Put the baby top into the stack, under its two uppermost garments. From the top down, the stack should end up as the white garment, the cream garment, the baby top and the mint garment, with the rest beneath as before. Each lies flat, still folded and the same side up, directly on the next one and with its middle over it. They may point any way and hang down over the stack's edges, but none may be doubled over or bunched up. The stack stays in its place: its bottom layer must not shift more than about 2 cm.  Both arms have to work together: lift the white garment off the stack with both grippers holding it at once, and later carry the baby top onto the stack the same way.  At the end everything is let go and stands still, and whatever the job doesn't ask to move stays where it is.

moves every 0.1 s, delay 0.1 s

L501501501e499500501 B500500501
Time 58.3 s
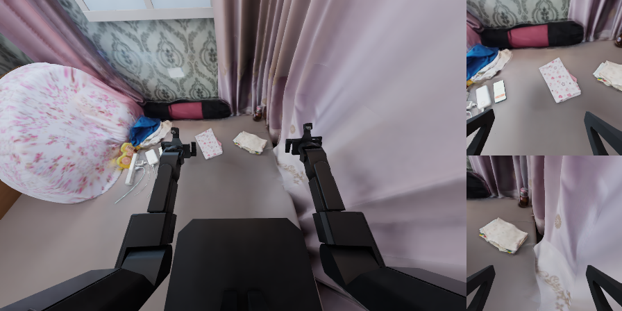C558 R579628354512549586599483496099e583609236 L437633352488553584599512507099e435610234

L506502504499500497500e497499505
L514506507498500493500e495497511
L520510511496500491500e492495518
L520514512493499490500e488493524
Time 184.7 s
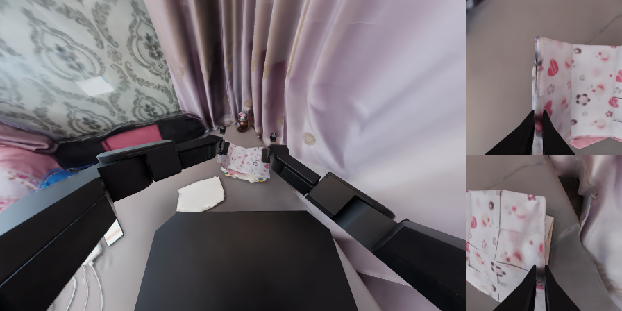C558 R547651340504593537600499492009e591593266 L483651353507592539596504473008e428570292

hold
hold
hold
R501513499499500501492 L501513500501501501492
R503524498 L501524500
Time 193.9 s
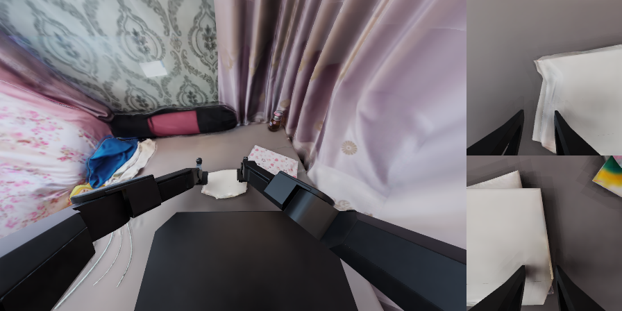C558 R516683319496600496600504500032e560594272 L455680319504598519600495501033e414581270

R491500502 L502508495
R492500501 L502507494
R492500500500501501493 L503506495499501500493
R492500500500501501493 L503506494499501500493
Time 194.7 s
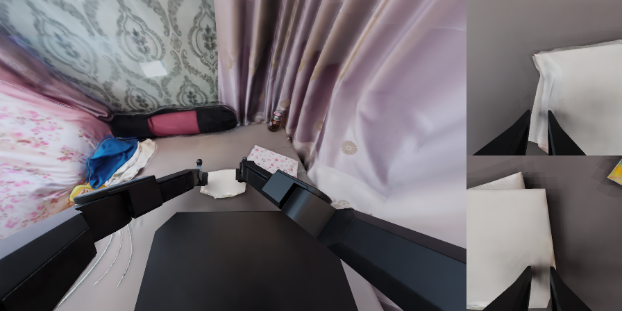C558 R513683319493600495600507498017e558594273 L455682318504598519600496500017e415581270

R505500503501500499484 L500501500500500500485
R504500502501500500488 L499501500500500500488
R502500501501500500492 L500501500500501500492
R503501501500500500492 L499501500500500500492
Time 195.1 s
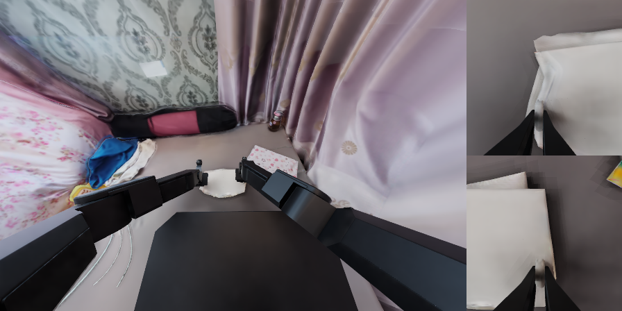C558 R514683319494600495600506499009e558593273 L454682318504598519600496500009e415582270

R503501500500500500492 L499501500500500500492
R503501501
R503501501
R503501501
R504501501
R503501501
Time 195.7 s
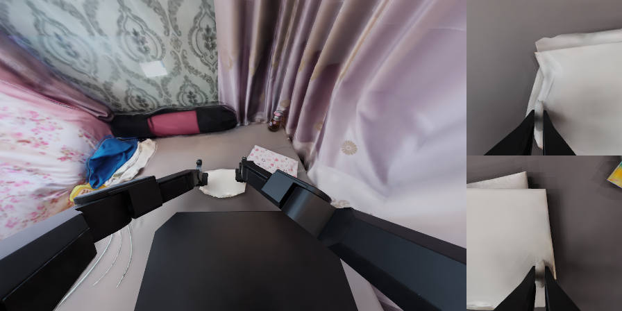C558 R514683319494600495600506499009e558593273 L454682318504598519600496500009e415582270

R503501501
R503501501
R503501501
R503501501
R503501501
R502501501
R502501501
R502501501
hold
R502501501
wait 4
R498498501 L502499500
R496496501 L505497500
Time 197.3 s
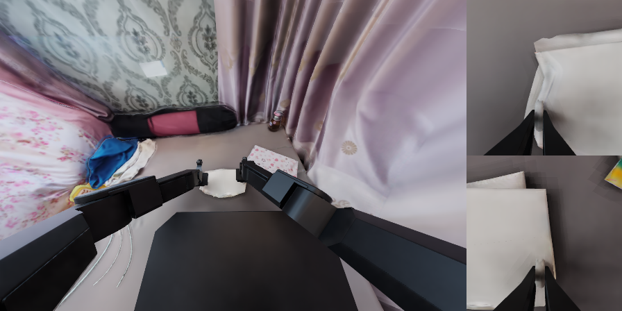C558 R514683319494600495600506499009e559593273 L455682318505598519600495500009e415582270

R493490500 L508490500
R490485500 L509484500
R485478501 L511477502
R480474499502498502492 L512474501
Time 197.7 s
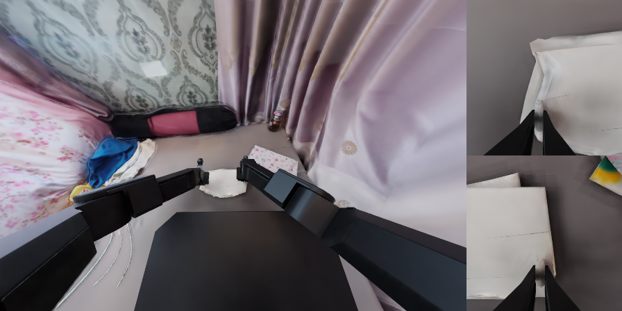C558 R515680319496600494600503497009e561593273 L456678318503598518600497501009e414580270

R479466498502498503492 L512465500501502498492
R482460497502497503492 L512458499502503498492
R488455500512498502492 L513451503511504497492
R492452501520500502492 L514450506520504497492
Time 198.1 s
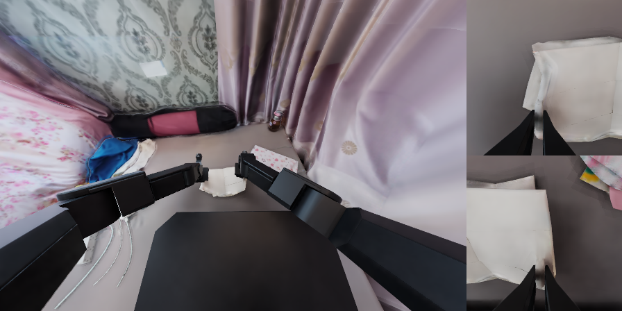C558 R514666320498600497600502496009e566593273 L457665319502598521600498502009e409576271

R499463500516502503492 L527462509517507496492
R507475501510505503492 L536476514512510497492
R520488507505509500492 L543487528510512498492
R528494512503511500492 L553492536508514497492
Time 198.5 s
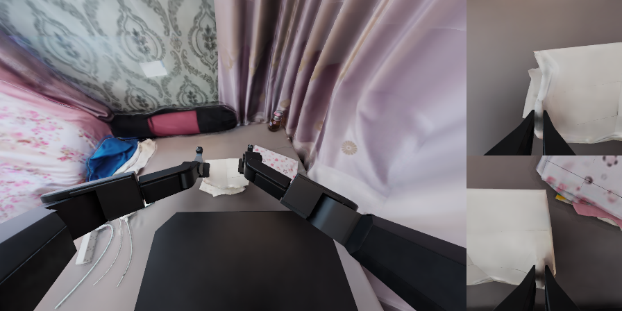C558 R520654322499599515599502490009e575594269 L464653325506592540600497493009e407574271

R533498515502513499492 L550498541507513499492
R534499515501513499492 L542500543507512501492
R529500513500512500492 L536501541507511501492
R526500513500511500492 L535500538507510500492
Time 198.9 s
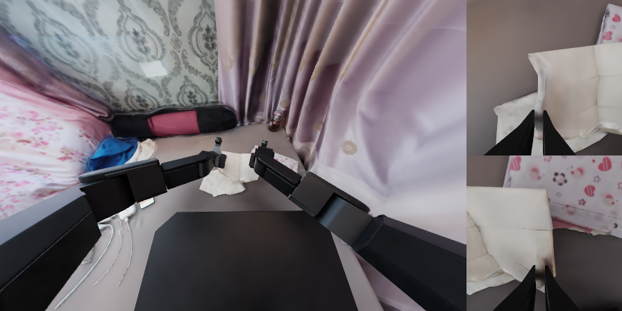C558 R535653328505598518596500473009e580593268 L484652339518588545596495472009e419574281

R517501509499508500492 L524500529505506501492
R509502506499505501492 L515499522504504501492
R499502502499502502492 L507499513503502500492
R495502500 L501498508
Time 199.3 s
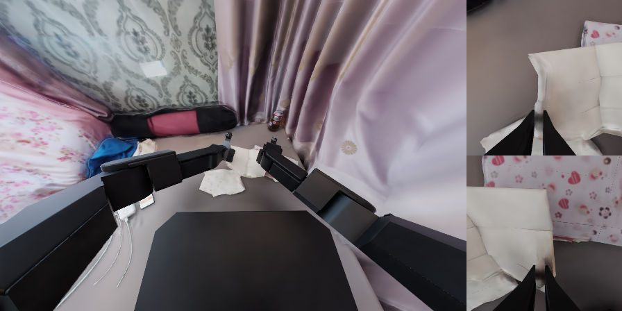C558 R543652332508598518593499463009e583592268 L494652348522585547593496464009e429573287

R493502499 L501497505
R493502499 L502497505
R493502499 L502497505
R493502499 L502497505
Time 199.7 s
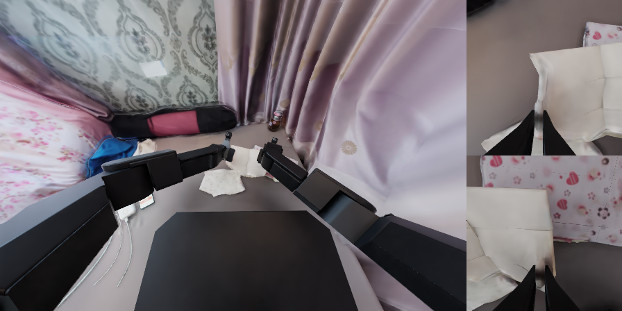C558 R544652332508598518593499463009e583592268 L493652348522585547593496464009e429573288

R492502499 L503497504
R493502499 L503497503
R494502499 L502498502
R494501498 L501499502
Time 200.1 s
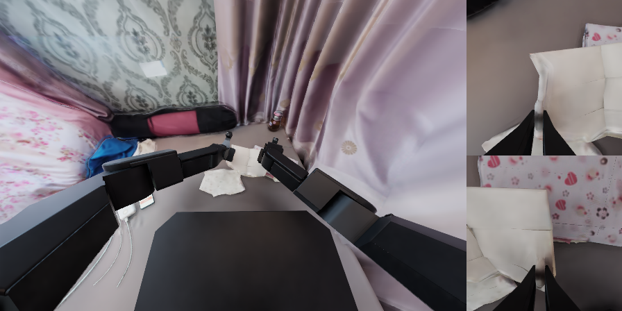C558 R544653332508598518592499462009e583592268 L494652349522585548593497463009e429573288

R494501498
R495501499
R496501499
R498501499
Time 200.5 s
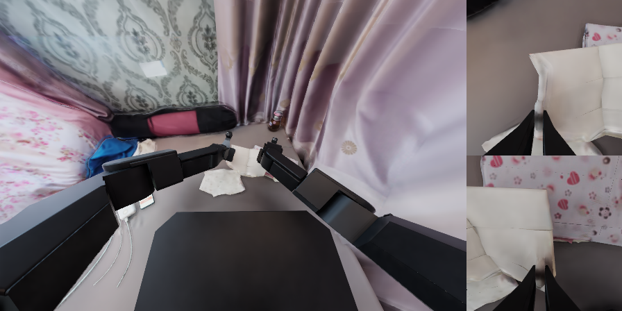C558 R543653332508598518592500462009e583593268 L494652349522585548593497463009e429573288

R499501499
R499501499
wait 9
B502497495
B504493490
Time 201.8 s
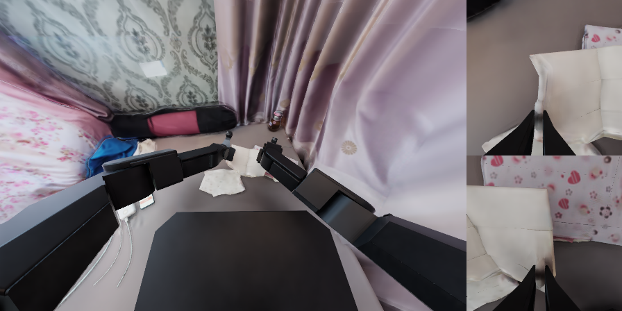C558 R543653332507598518592500462009e583593268 L494652349522585548593497463009e430573288

B507489485
B510485482
R502502499 B512483481
R502502500 B512483481
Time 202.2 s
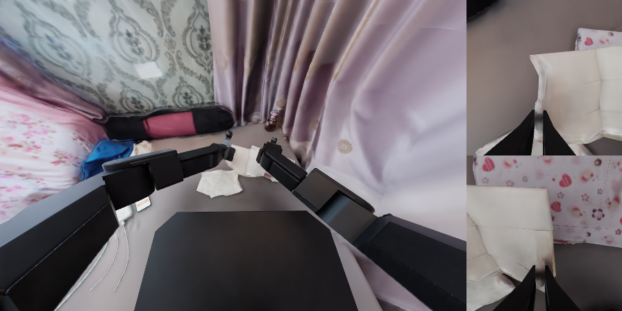C557 R543654336507598518592500462009e582594272 L494653354522585548593497463009e430574292

R502502500 B512483481
R502501499 B512483481
R501501500 B512483481
R502501500 B512483481
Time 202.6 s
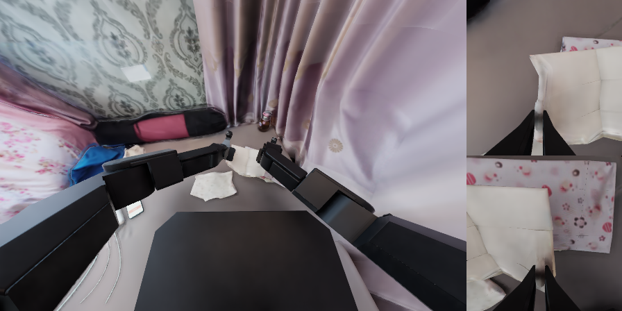C559 R542652330507598518593500462009e582592266 L493652347522585548593497463009e429573286

R501501500 B512483481
R501501500 B512483481
B512483481
B513483481
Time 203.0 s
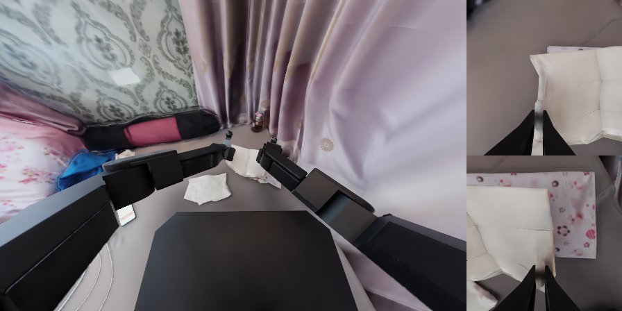C558 R544652332507598518592500461009e583592268 L496651350523585548592497462009e430573290

B513483481
B513483481
B512483481
B509487487
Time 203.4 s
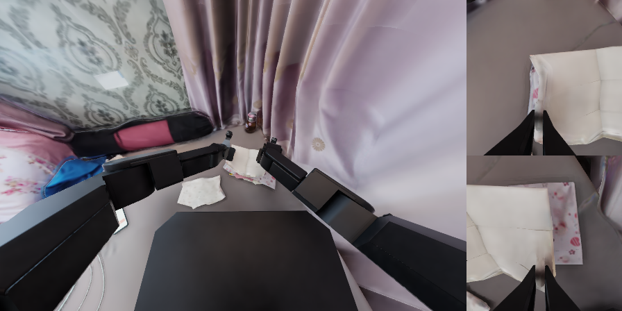C558 R542656333507598517592500461009e580596268 L493655350522585548593497462009e428576289

B507492492
B504496497
hold
hold
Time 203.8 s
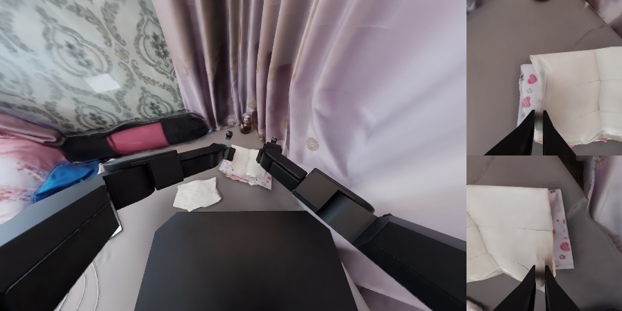C558 R541655334507598517592500462009e581595269 L493654351522585548593497463009e428575290

hold
R502508501496500501492 L498508501497501502492
R504516501493500502492 L498516502494501503492
R507521503491502502492 L497521506492499504492
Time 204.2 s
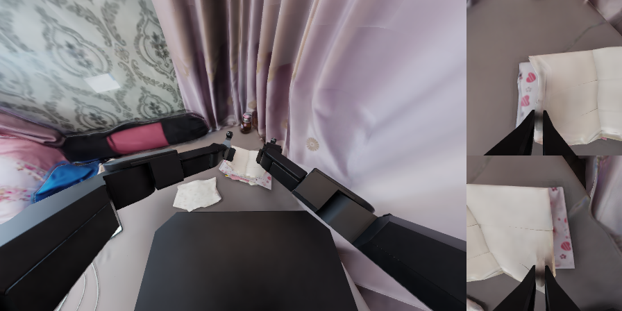C558 R541657333506599515593500463009e581595270 L493655350522586546592497462009e429575290

R505520505491502503492 L499521506491499504492
R502523505491502504492 L497525505491499505492
R504526503490502504492 L493528504490499506492
R506527500493502502492 L491529504494499504492
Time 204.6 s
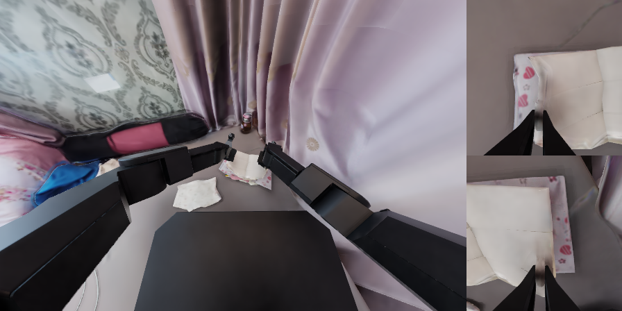C558 R543666333501600501593500463009e578594273 L493664352518592534592497461009e437575293

R507524502498502500492 L490527504498498502492
R504520501 L489525501498498502492
R501517499 L490524498498498501492
R501515500 L492522497
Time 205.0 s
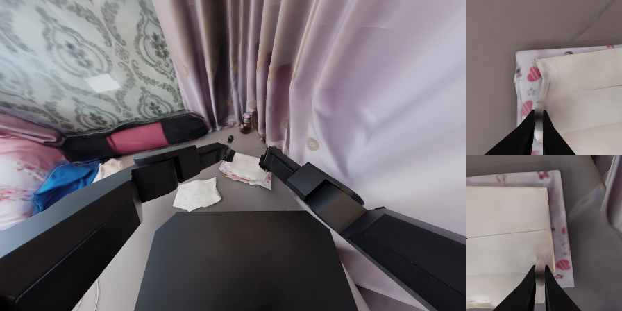C558 R546675333500600498593499463009e575593274 L491671354517593532592497461009e445576294

R502514500 L490521497499498501492
R502508501 L491515498499498502492
R502503501 L491509497498498502492
R502501502499501500516 L493505498499498501516
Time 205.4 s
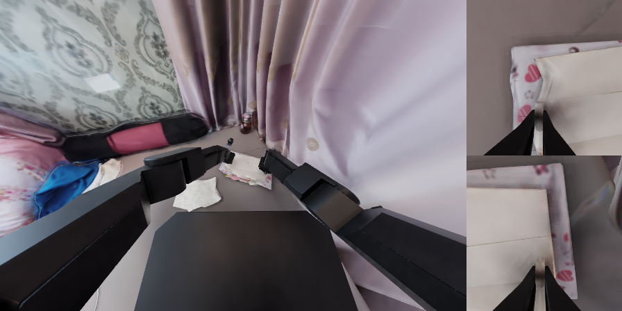C558 R546679332500600498593499463009e573594274 L491676354517593532592497461009e450577294

R501501502499501500516 L495504498499499501516
R501500503500501500513 L496504498499499501513
R498500502 L495504498
R497500501 L497504498
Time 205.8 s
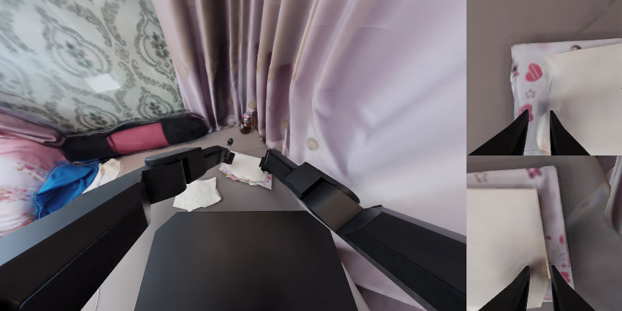C558 R547679333501600497592498462023e573593275 L490677354516594531592497461023e451577294

R497500501 L499503498
R497500501 L499503498
R498500501 L499502499
hold
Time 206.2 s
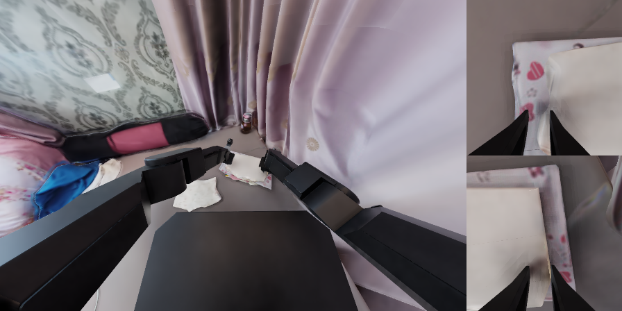C558 R547679333500600497592499462023e573593275 L490677353516594531592498462023e450577294

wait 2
R501491500 L499492500
R502482500 L498483500
R499479501502496500500 L500476498500501497500
R504483497502494498500 L499475495500500497500
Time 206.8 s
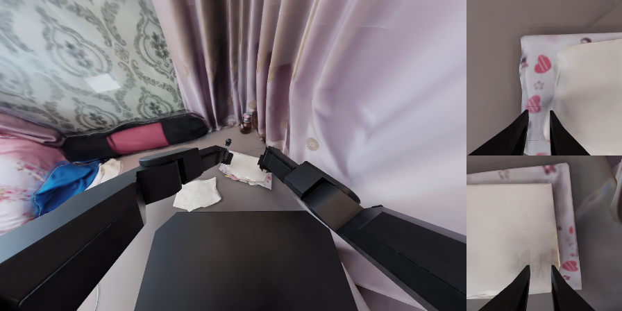C558 R544674334497600497592501461023e574593275 L487675352512595529593499464023e446577293

R496490491501490498504 L493478488500496497505
R487495487501486499504 L488481480498494497504
R480498485501483500507 L483486471496492497507
R479499484501482499506 L479491464496491497505
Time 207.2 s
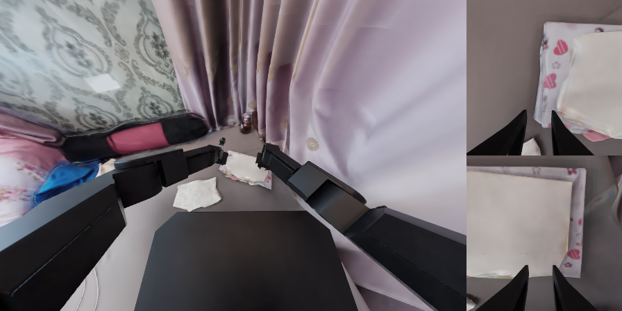C558 R538668333497600498597503474027e577593275 L479669346509596528596499473028e432576290

R481503485500482499506 L480494463496491496505
R479506484500482500500 L479494465496491496500
R478510485500483499500 L478498467496491497500
R475512485500482500500 L477500468496491497500
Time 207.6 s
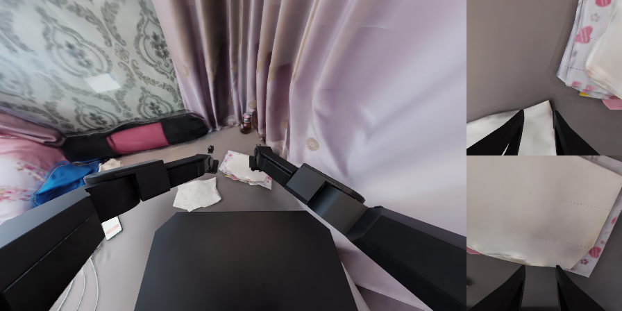C558 R529667329496600499600504498033e575593275 L466669331506597522599497489033e417578281

R474513485500483500500 L477503469496491497500
R476513487500484500500 L478502472497491497500
R487513489499488498500 L485500481498493497500
R494511493499493497500 L491498489499496497500
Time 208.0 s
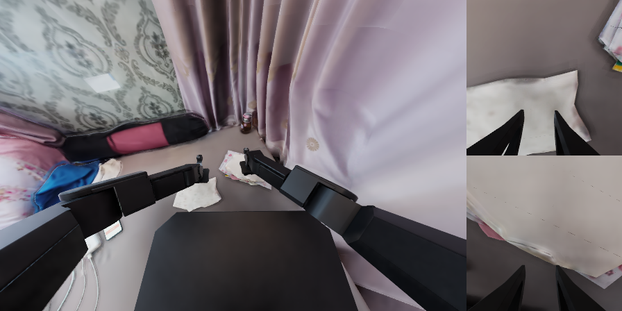C558 R518670325493600498597507521033e572593276 L455672318504599515600495503033e408579272

R499506497500496498500 L499496498
R502504499 L502495502
R504503499 L504495503
R504503500 L504495504
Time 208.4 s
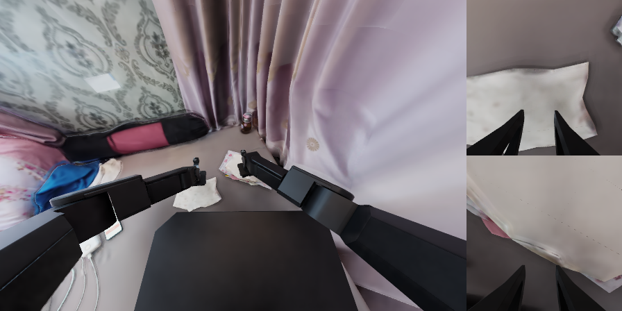C558 R516671324493600497597507525033e570593276 L453673315505599514600494506033e406579270

R504503500 L503495504
R504503499 L502497503
R504503499 L501499502
R503503499
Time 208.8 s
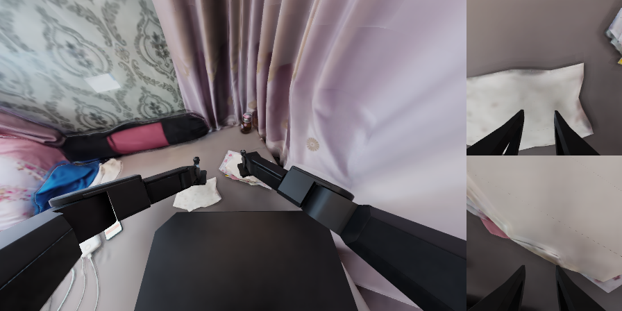C558 R516671324494600497596506526033e570593276 L454672316506599515600493505033e406579270

R503503499
R503502500
R502502500
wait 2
B499503505
B496506510
B493510515
B491514518
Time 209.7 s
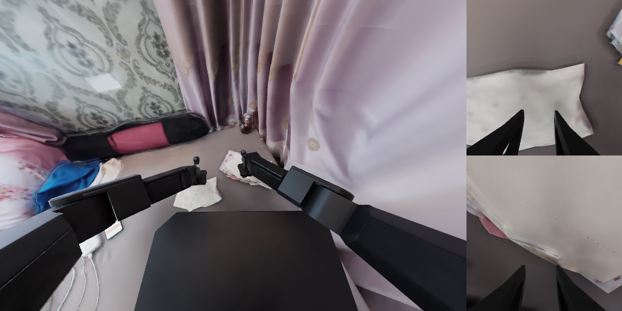C558 R516672324495600497596506526033e569593276 L454672316506599515600493506033e405579269

B489515519
B488516519
B488516519
B488516519
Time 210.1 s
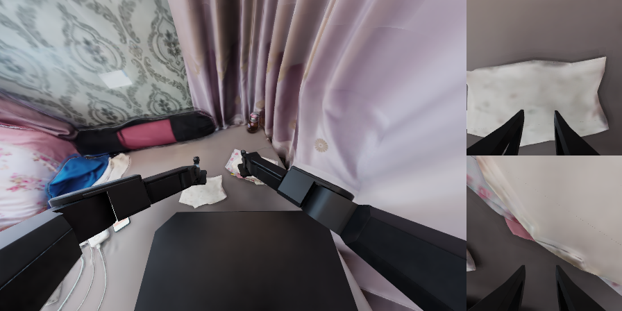C558 R515673323495600497596506526033e568594275 L453673315506599515600493506033e404580268

B488516519
B488516519
B488516519
B488516518
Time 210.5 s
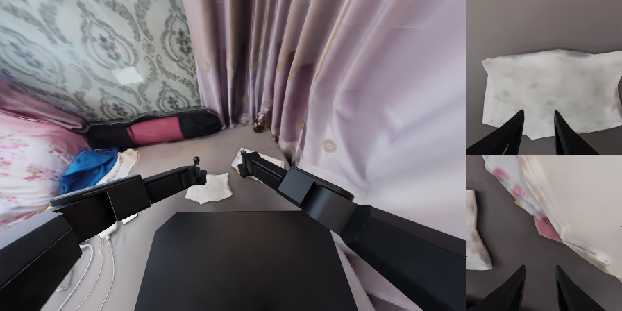C558 R516672323495600497596506527033e570593276 L454672314506599515599493507033e406580267

B488516518
B488516518
B488516519
B488516519
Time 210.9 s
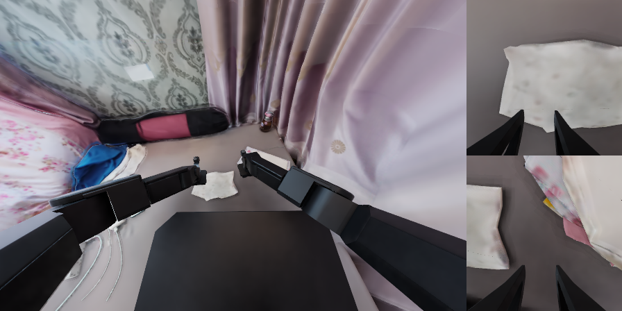C559 R515670320495600497596506527033e569591273 L453669311506599515600493507033e405577264

B488516519
B491512513
B494508508
B496505504
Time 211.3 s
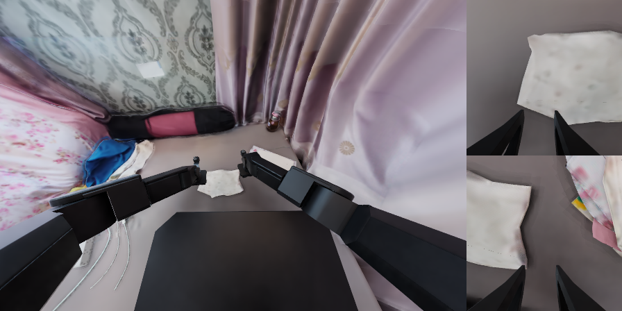C557 R516671326495600497596506527033e570592279 L454671318506599515600493506033e406578272

hold
hold
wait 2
R494513499499503503500 L497513506499503500500
R488526498499506505500 L493525512499506500500
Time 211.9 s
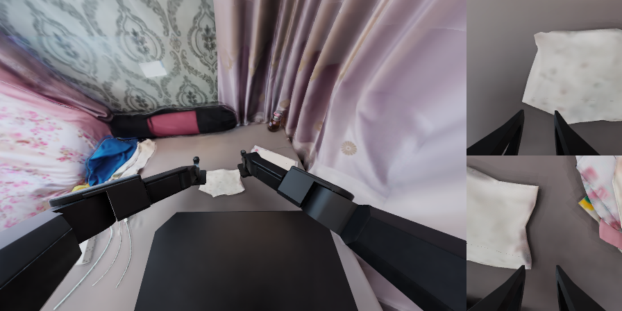C558 R518670323495600498596506527033e571591275 L456670315508599515600491504033e408577268

R485534493496508506500 L481533516498504503500
R482534490495507506500 L481534515498504504500
R490528491495506504500 L485527511499502504500
R498521493496505502500 L488521507499501504500
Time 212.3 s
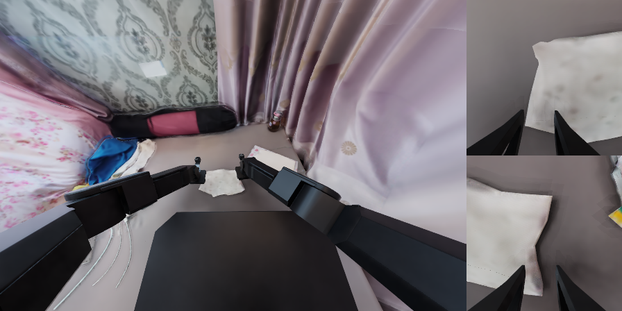C558 R512681322487599498597513520033e563592275 L453680319510599512600490497033e412578271

R501511499498503501500 L493513503499501503500
R499505501 L495508503
R495502501 L498504503
R494501500 L499504502
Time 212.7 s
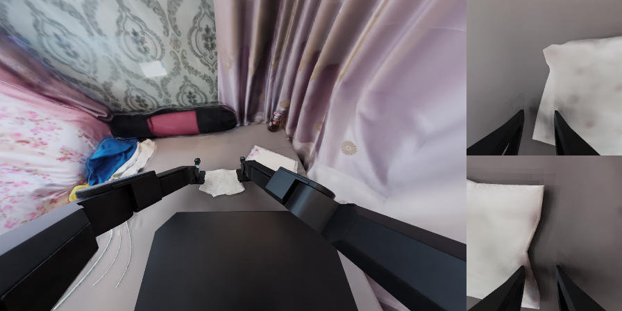C558 R514686322487599496597514518033e560592276 L451684320508599511600492497033e416580273

R495501498499502501493 L499503502501501501493
R495501498499502501493 L500502502501501501493
R495500498499501502488 L500502501500501501489
R497500498499501501492 L500502500500501501493
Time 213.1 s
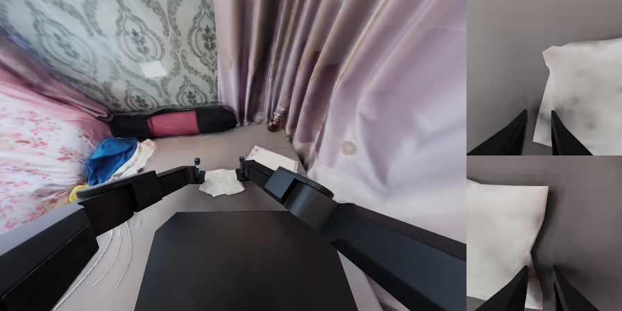C558 R513686322486599496597514518025e559591276 L451684320508599512600493497024e416580273

R498500498499501501489 L500501501500500501489
R500500499500501500493 L499500501500500501493
R501500499500500500484 L499500501500500500485
R501501499500500501487 L500500500500501500488
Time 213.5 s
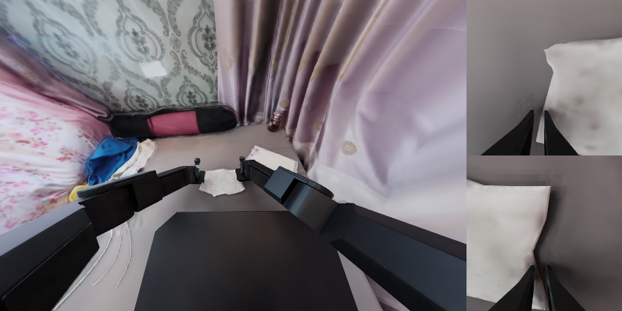C558 R513685322486599496598514516011e559591276 L450684321506599512600494497010e416580273

R501501499500499501492 L500500500500501499492
R500501498500499501492 L500500500500500499492
R500501498500499500492 L500500500500500500492
R500501498
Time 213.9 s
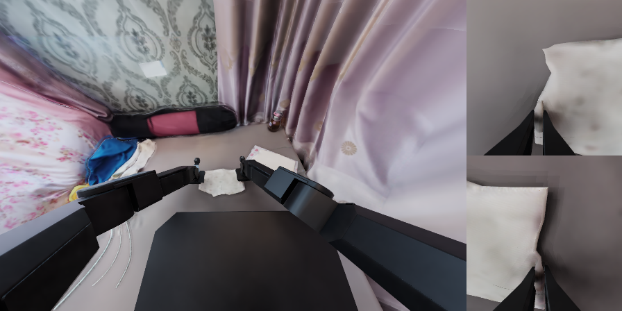C558 R513685322486599496598514516009e559591276 L450684321506599512600494497009e416580273

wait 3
R500501498
R500502498
R500502498
R501502498
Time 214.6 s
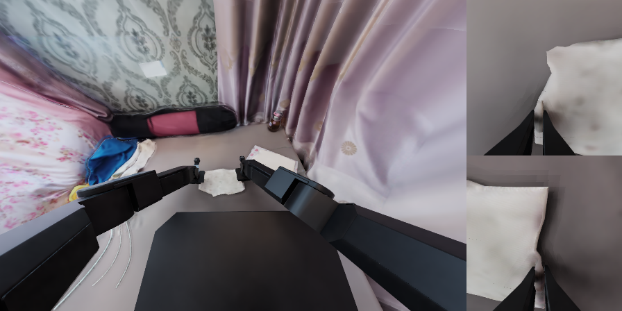C558 R513685322486599496598515517009e560591276 L450684321506599512600494497009e416580273

R500502498
R500502498
R500502498
R500502498
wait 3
R498499499 L503499500
R496496500 L504496500
R493490500 L507490500
R489484501 L510485501
R486478503 L513478503
